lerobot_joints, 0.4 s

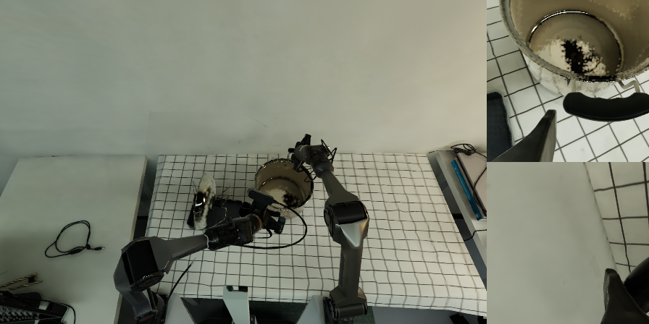R joints 11 122 -98 3 32 116, 555 -202 139, 61 12 -78, -76 35 -54, 23. L joints -62 100 -70 37 32 -65, 273 -76 173, 55 -37 -75, -45 -89 10, 99. Camera -119 -26 1066, 56 3 -83, 2 -100 -3
{"right_j1.pos": 10.8, "right_j2.pos": 122.0, "right_j3.pos": -98.1, "right_j4.pos": 2.5, "right_j5.pos": 32.4, "right_j6.pos": 115.6, "right_grip.pos": 23, "left_j1.pos": -61.9, "left_j2.pos": 100.4, "left_j3.pos": -70.3, "left_j4.pos": 37.5, "left_j5.pos": 32.0, "left_j6.pos": -64.6, "left_grip.pos": 99}

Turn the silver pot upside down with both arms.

{"right_j1.pos": 10.7, "right_j2.pos": 122.1, "right_j3.pos": -98.5, "right_j4.pos": 3.3, "right_j5.pos": 32.7, "right_j6.pos": 115.1, "right_grip.pos": 18, "left_j1.pos": -59.9, "left_j2.pos": 107.6, "left_j3.pos": -75.5, "left_j4.pos": 37.5, "left_j5.pos": 32.0, "left_j6.pos": -64.3, "left_grip.pos": 100}
